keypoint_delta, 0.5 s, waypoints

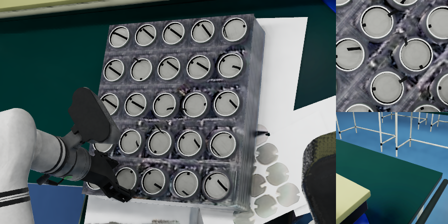R 214 736 494, -40 58 72, 87 -1 49, 62. L -478 831 182, 1 100 0, 54 0 -84, 62. Camera 936, -40 87 31, 91 42 0

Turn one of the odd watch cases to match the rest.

L500513503499500498498501497
